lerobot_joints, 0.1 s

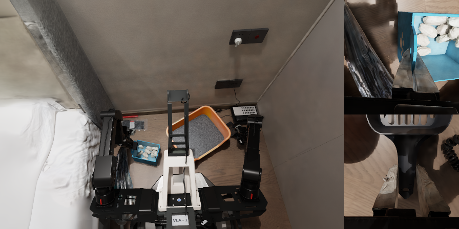R joints -23 153 -87 -31 26 -44, 332 -486 45, 27 14 -95, 52 -85 2, 23. L joints -3 133 -45 -49 -13 11, 274 276 134, 14 -25 -96, -25 -95 21, 3. Camera -161 28 1447, 45 -1 -89, -3 -100 0
{"right_j1.pos": -23.0, "right_j2.pos": 153.1, "right_j3.pos": -87.2, "right_j4.pos": -31.4, "right_j5.pos": 25.7, "right_j6.pos": -43.7, "right_grip.pos": 23, "left_j1.pos": -3.4, "left_j2.pos": 133.0, "left_j3.pos": -44.8, "left_j4.pos": -49.5, "left_j5.pos": -13.1, "left_j6.pos": 11.3, "left_grip.pos": 3}

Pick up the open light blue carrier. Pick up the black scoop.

{"right_j1.pos": -23.1, "right_j2.pos": 155.8, "right_j3.pos": -88.6, "right_j4.pos": -33.4, "right_j5.pos": 26.4, "right_j6.pos": -43.4, "right_grip.pos": 0, "left_j1.pos": -3.6, "left_j2.pos": 132.7, "left_j3.pos": -45.2, "left_j4.pos": -47.9, "left_j5.pos": -12.1, "left_j6.pos": 11.3, "left_grip.pos": 0}
